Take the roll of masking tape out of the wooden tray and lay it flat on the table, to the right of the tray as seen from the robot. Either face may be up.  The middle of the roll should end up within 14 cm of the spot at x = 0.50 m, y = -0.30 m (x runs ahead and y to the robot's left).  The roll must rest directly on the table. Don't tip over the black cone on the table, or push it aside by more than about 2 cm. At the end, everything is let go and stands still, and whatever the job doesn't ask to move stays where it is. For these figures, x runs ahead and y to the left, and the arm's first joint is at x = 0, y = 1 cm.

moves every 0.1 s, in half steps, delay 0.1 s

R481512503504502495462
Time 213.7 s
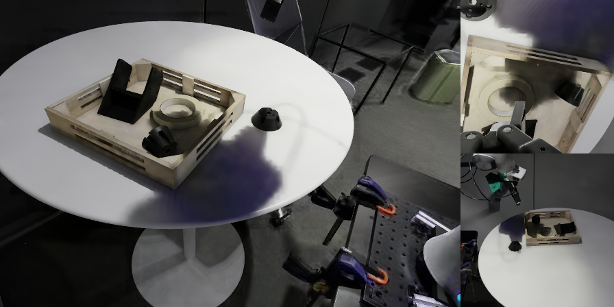C544 R514536361473594482484477404084e631454306

R461526506507504488462
R420550516511508484466
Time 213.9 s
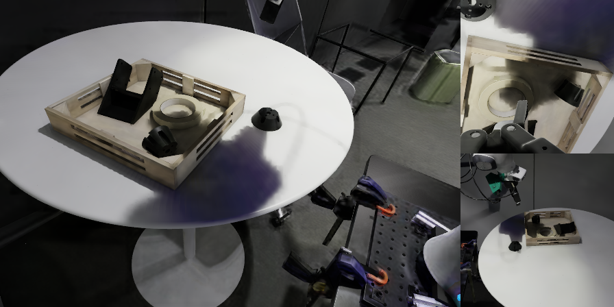C544 R514537360474595482484477404071e629454306

R383570525513510480476
R358584534513510480485
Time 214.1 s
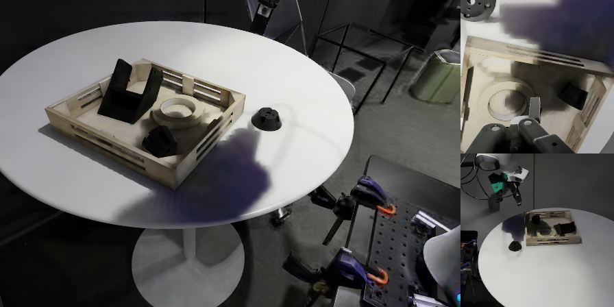C544 R508541360477596484481480404052e623454308

R345592540515510479494
R343596544515510479500
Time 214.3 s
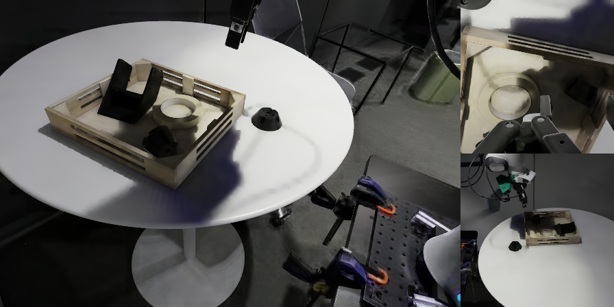C544 R501546361481597487479483404046e615454311

R346594545515512479500
R361606542513512480500
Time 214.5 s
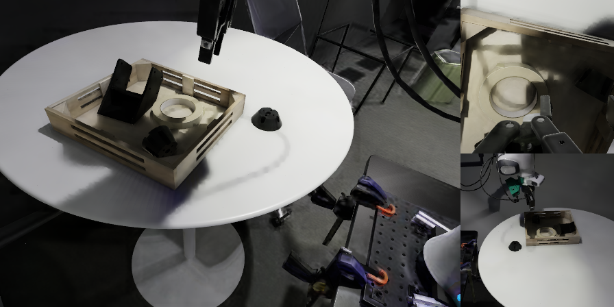C544 R491553363486598490477487404046e603456314

R376620540514512481500
R407622533514510481500
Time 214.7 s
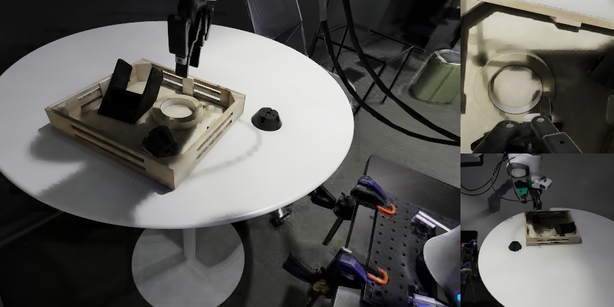C544 R482562364491599493474491404046e591460317

R435618528514510481500
R457594523511508488500
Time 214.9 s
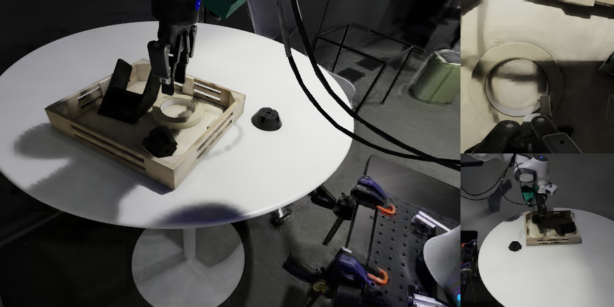C544 R476574366498600496471496404046e580466320

R470572519508506495500
R479544519506504498500
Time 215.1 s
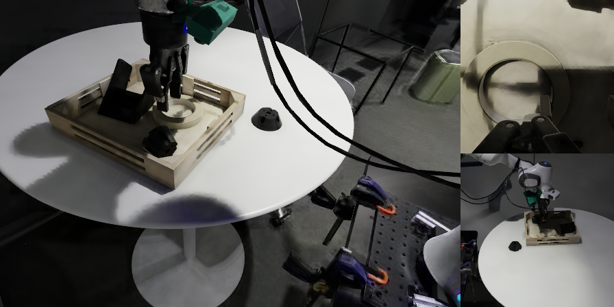C544 R474582366501600497470498405046e575470321

R485526517506504501500
R485508514506504501500
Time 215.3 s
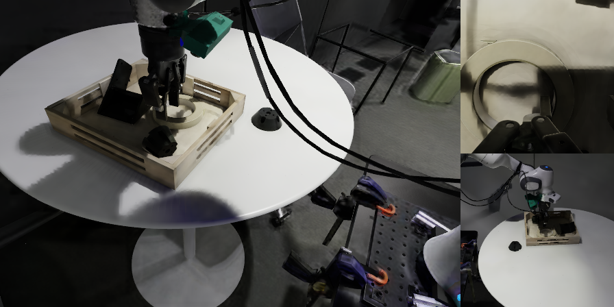C544 R474585366501600498470498405046e573471322

R487498513506504501500
R489494512506502501500
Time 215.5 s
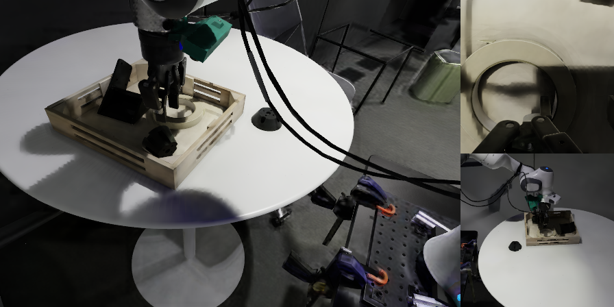C544 R474586366501600498469498405046e573471322

R489494512
R489496512
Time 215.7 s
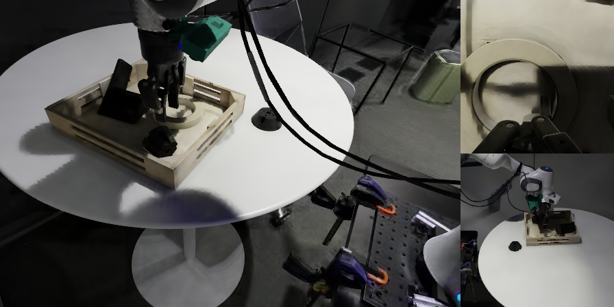C544 R473586367501600498469498405046e573471322

R490496511
R491498508
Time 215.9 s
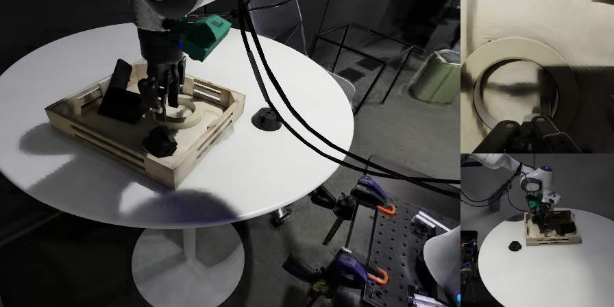C544 R473585367501600499469499405046e572471322

R493500507
R495500503
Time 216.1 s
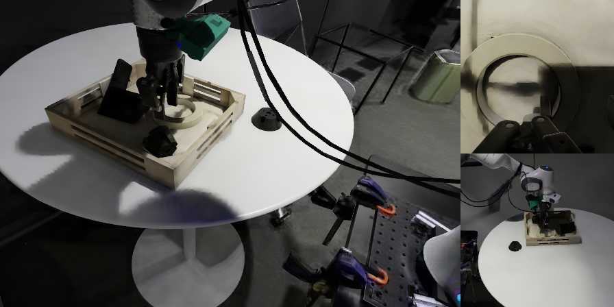C544 R472585368501600500469500405046e572472322

hold
hold
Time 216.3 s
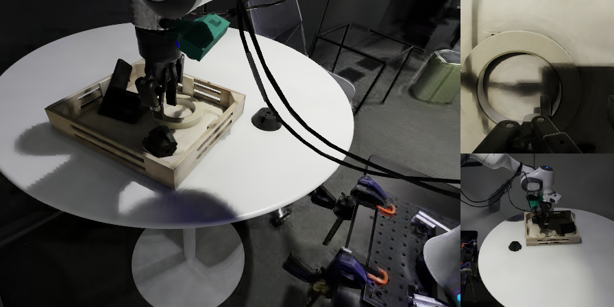C544 R472585368501600500469500405046e572472322

hold
hold
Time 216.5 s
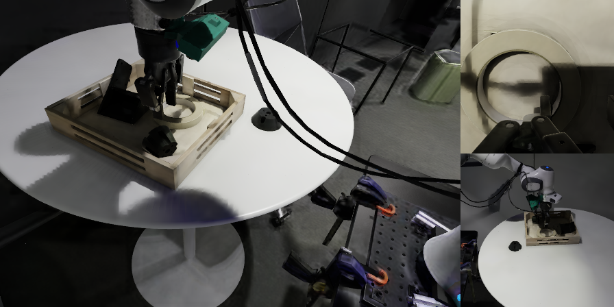C544 R472585368501600500469500405046e572472322

hold
R501516502
R502534503
R502544503
R504548502
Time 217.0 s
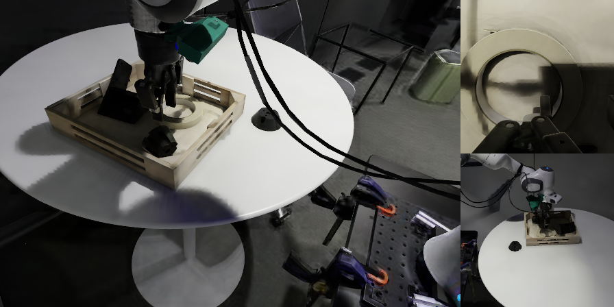C544 R472588368501600500469501405046e571473322

R506536501
R506524498
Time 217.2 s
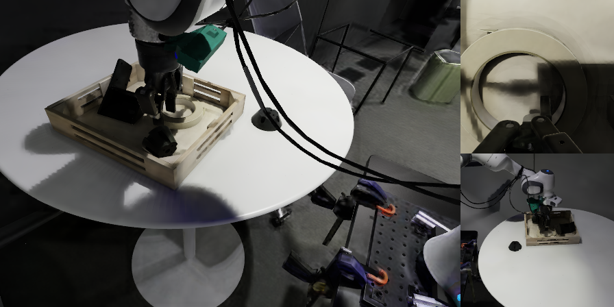C544 R471592369501600501469501405046e569474323

R506510498
R506504498
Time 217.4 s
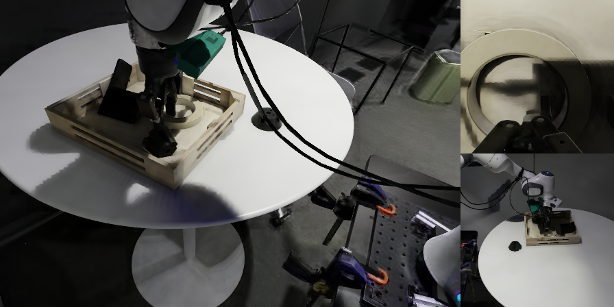C544 R471593369501600501469501405046e569475323

R508500497498500501460
R508500497498500501460
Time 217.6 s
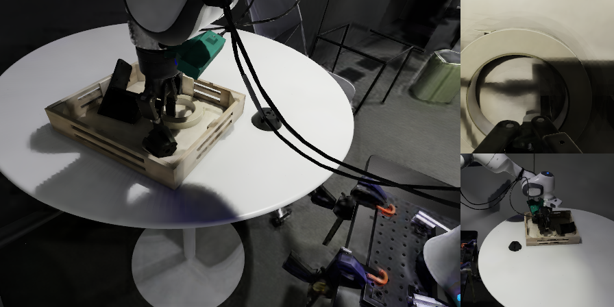C544 R471593369501600501469501405043e569475323

R508500497498500501460
R508500497498500501467
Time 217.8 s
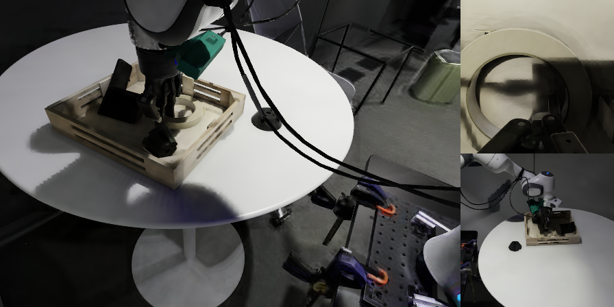C544 R471593369501600501469501405024e569475323

R508500497498500501476
R507500496498500501479
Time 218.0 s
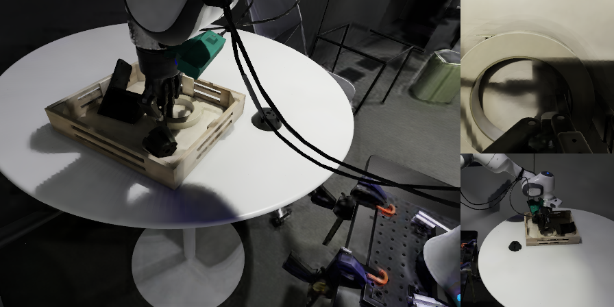C544 R471593369501600501469501405021e569475323

R507500496498500501479
R507500496498500501479
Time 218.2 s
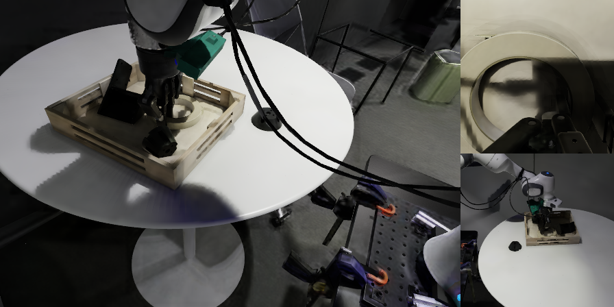C544 R471593369501600501469501405021e569475323

R507500496
R507500496
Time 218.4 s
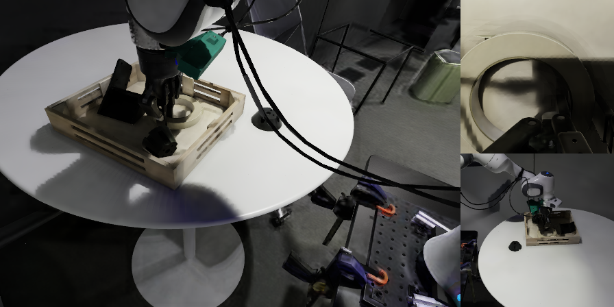C544 R471593369500600501469501405021e569475323

R507500496
R505500497
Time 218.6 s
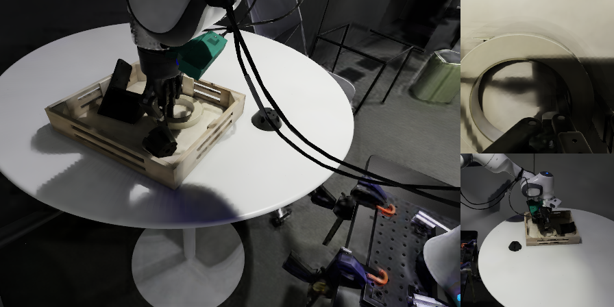C544 R472593369500600501468501405021e569474323

hold
hold
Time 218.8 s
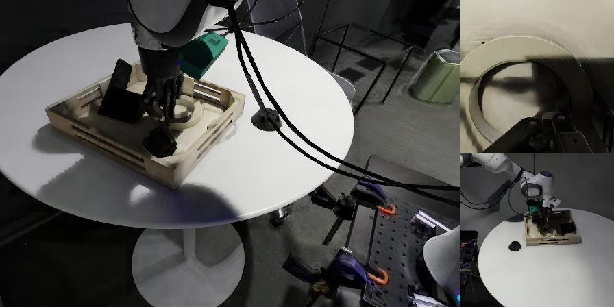C544 R472593368500600501468501405020e569474323

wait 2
R500480500
R500460500
R500424500
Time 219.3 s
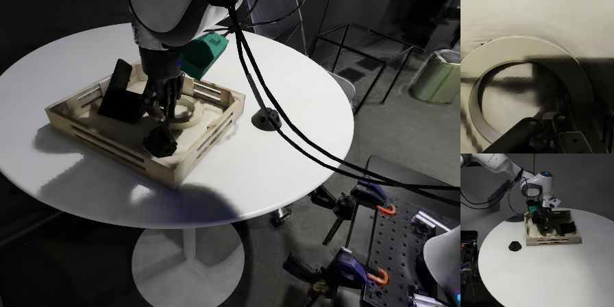C544 R472593368500600501468500405020e570474323

R500392500
R505372504
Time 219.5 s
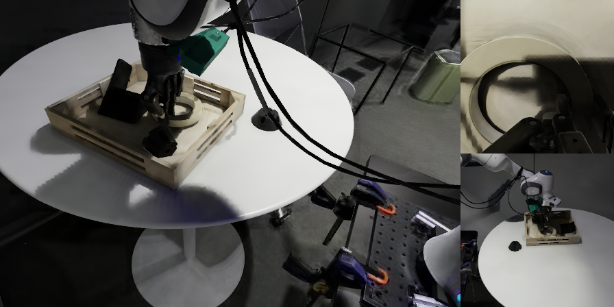C544 R472589368500600500468500405020e571473322

R508364509
R551392543
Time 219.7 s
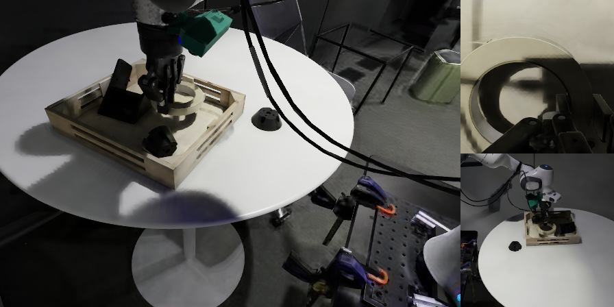C544 R473579368499600499468499405020e575469321

R591420575
R629454600
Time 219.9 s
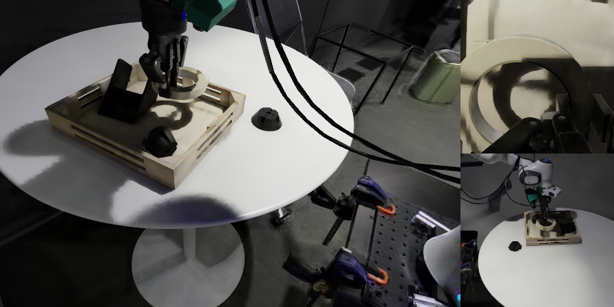C544 R475573370499600499468499405020e578467321

R652476611
R660484608
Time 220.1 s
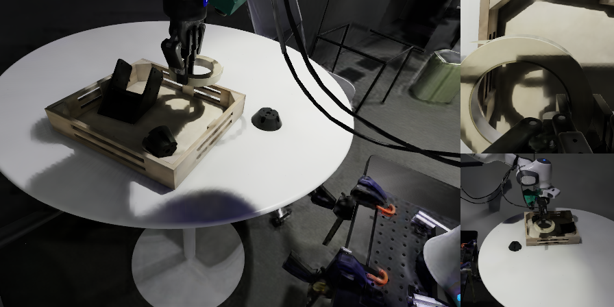C544 R488570381500600499468499405020e585464322

R657486603
R649484602
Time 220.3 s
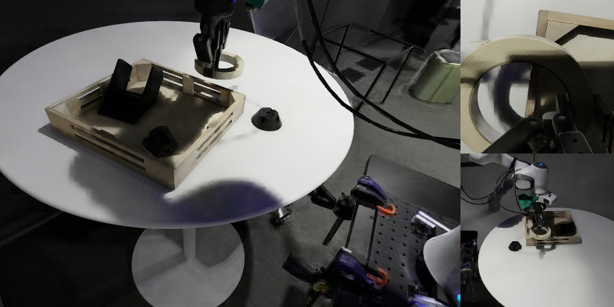C544 R501571390501600498468498405020e590462323

R644484602
R642494606506498501490
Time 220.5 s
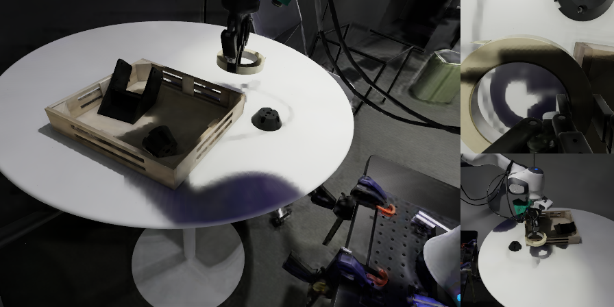C544 R512570397501600497467498405020e594460324

R640502607506498501490
R632534605507498500490
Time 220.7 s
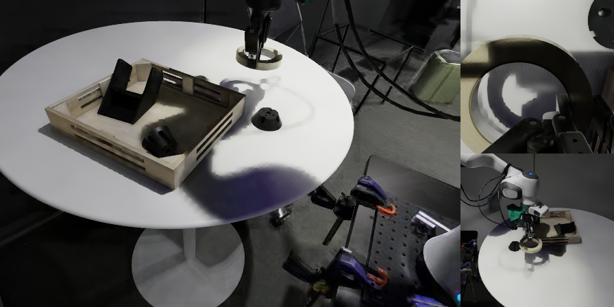C544 R524571405501600497467497406020e598459325

R622560600507498500490
R591570579507498500490
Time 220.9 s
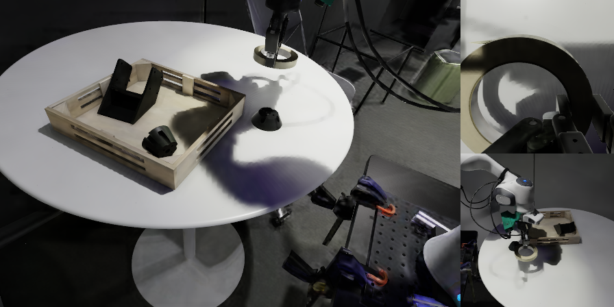C544 R535575412501600497467498406020e600459326

R560574564506498501490
R528558546
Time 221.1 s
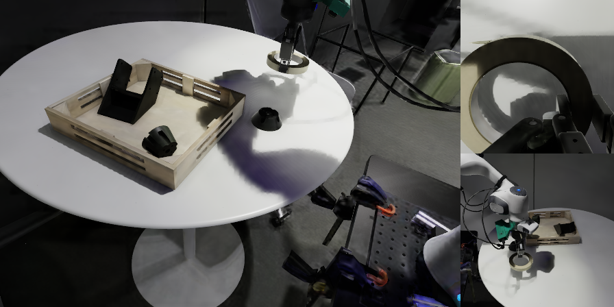C544 R543581416501600498467498406020e600460328

R508544538
R495522532
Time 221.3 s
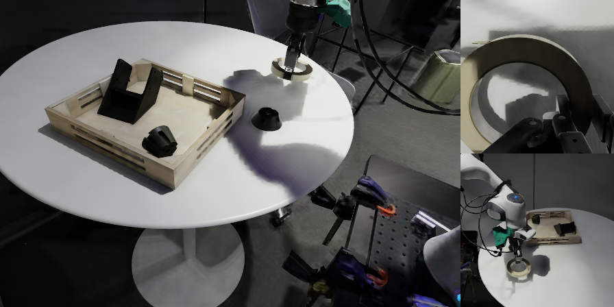C544 R545586417501600497468498405020e598461330

R490506528
R488496526
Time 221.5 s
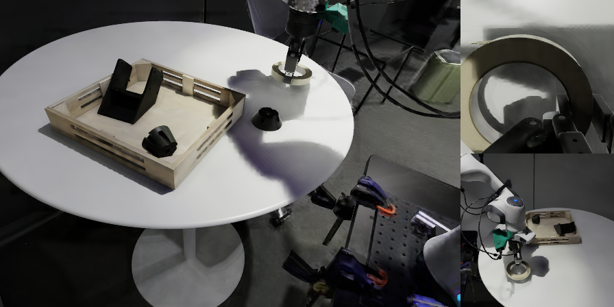C544 R545587418501600497468498405020e597461330

R487492525
R487492525
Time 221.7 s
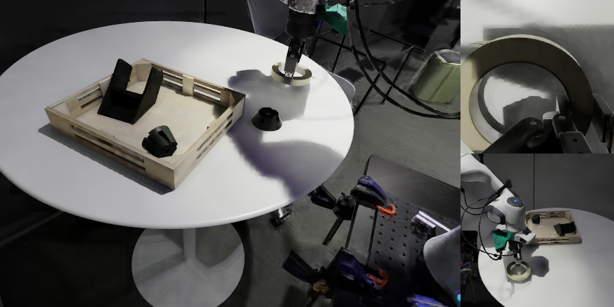C544 R545588418501600498468498405020e597461330

R487492525
R489492524
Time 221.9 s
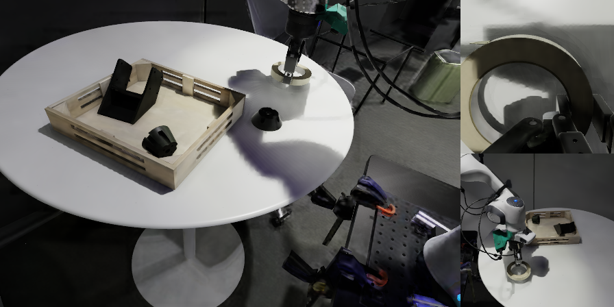C544 R545587419500600499468499405020e597461330

R491496520
R494498513
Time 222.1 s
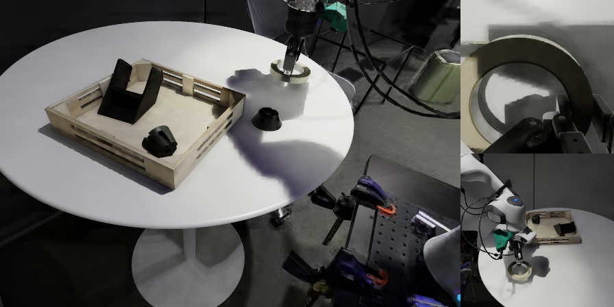C544 R544586420500600500468499405020e597461331

R498502508
R499504503
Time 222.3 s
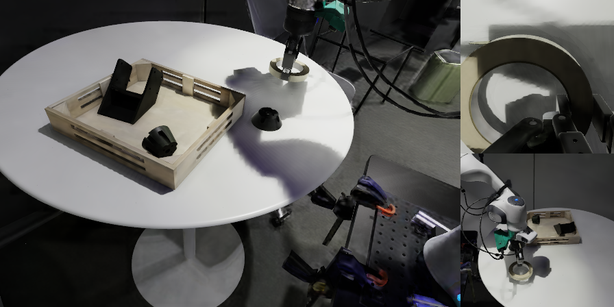C544 R544586421500600500468500405020e597462331

hold
hold
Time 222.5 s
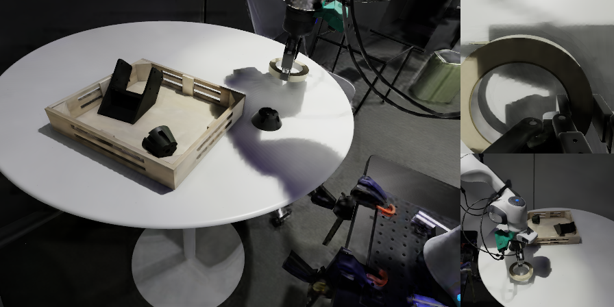C544 R544587421500600500468500405020e596462331

hold
R501496497
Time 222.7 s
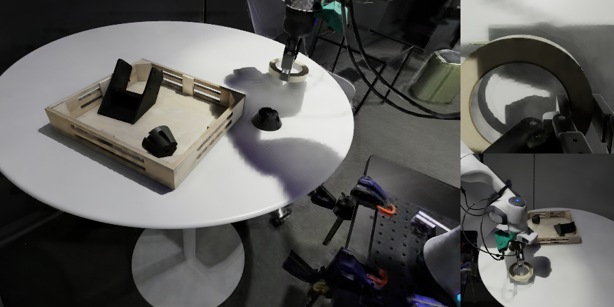C544 R544587421500600500468500405020e596462332

R501496497
R501498497
R501498497
R502498496
R502498496
R502514496
R501532497
R501540497
R502544499
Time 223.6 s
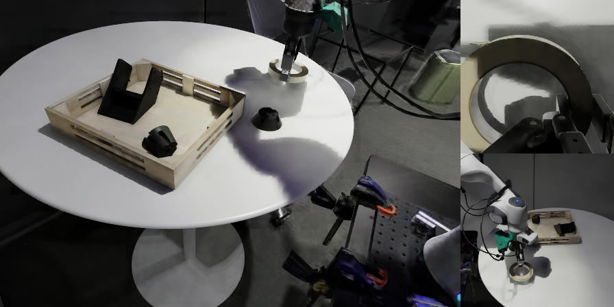C544 R544588421500600499468499405020e595463332

R502538499
R500528500
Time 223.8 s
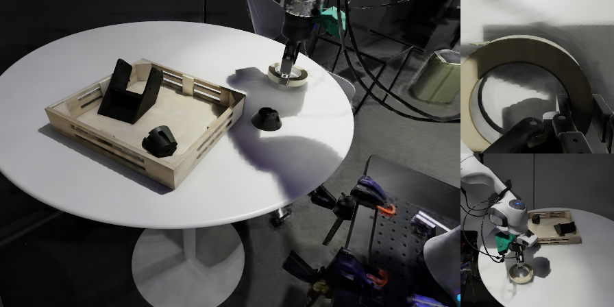C544 R544591421501600499468499405020e594463333

R499518498
R499512498
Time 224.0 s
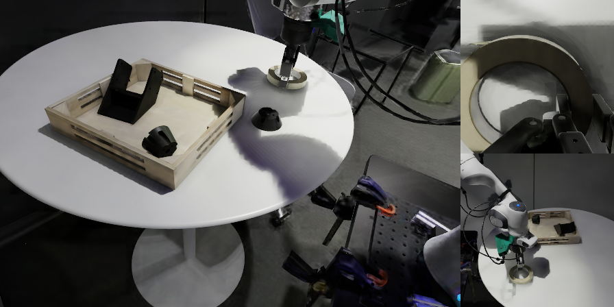C544 R544592421501600499468499405020e593464333

R499508498
R499508498
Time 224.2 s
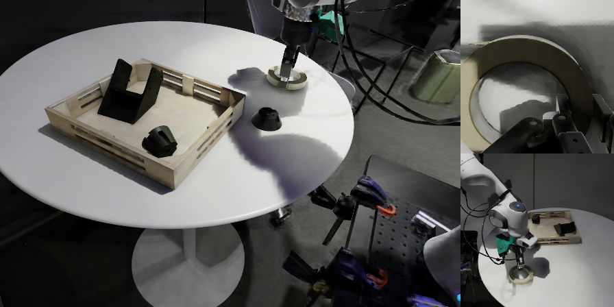C544 R544592421501600499468499405020e593464333

R499508498
R499508498
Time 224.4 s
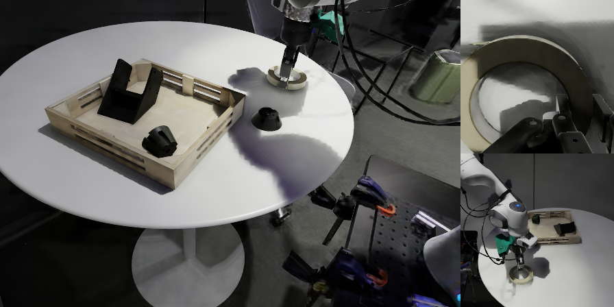C544 R544593421500600499468500405020e593464333

R498506497
R498504497
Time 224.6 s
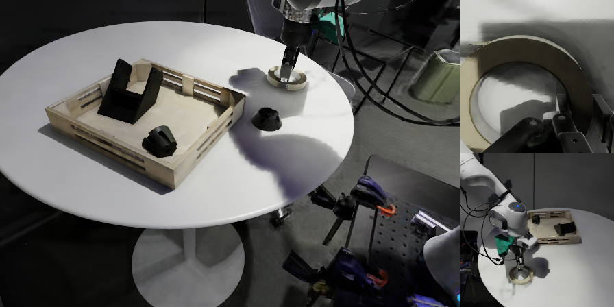C544 R544593421500600500468500405020e593464333

hold
R499502498500500500526
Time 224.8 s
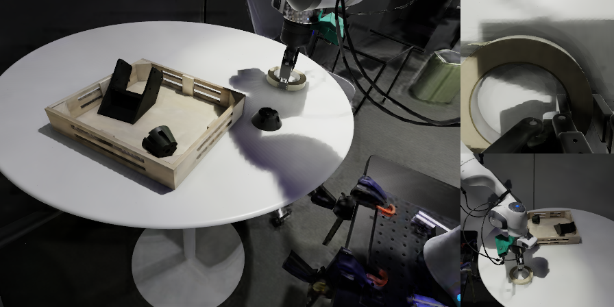C544 R544593421500600500468500405020e593464334

R499500498500500500526
R499498498500500500526
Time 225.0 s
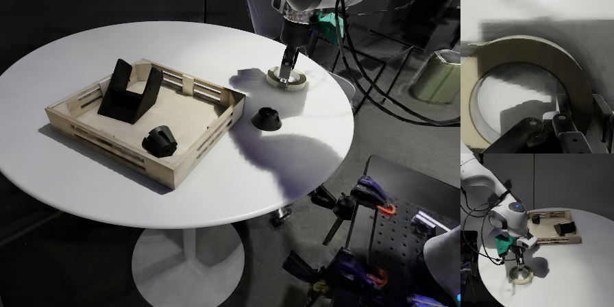C544 R544593421500600500468500405029e593464334

R500494500500500500517
R503464501500500500509
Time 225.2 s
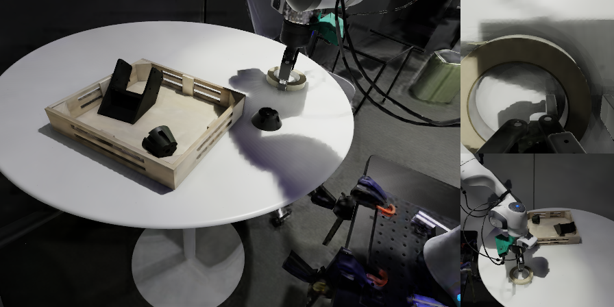C544 R544594421500600500468500405046e593464333

R503434501
R503392501
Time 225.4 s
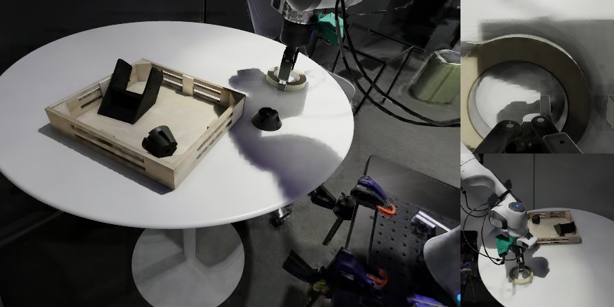C544 R543592421499600501468500405046e594463333

R506360498
R511360495
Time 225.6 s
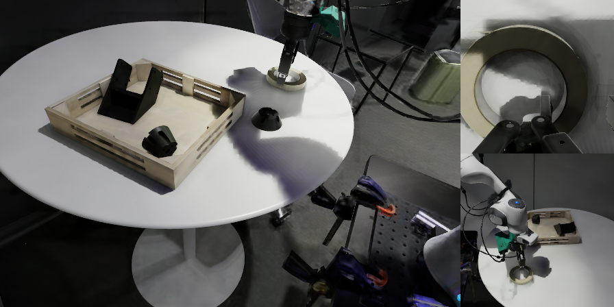C544 R542584422498600501470500405046e597461331

R516372495498504494500
R519416493497504492500
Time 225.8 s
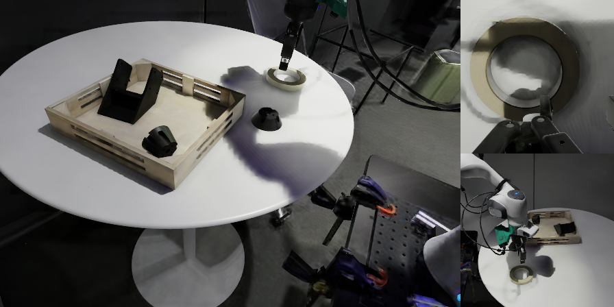C544 R541577422497600501470500404046e600460329

R519454493497506492500
R518480495496506491500
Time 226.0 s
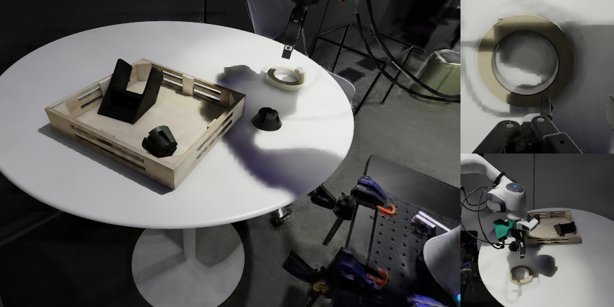C544 R542570421496600501471500404046e603459327

R519490497498506489500
R518492498498506489500
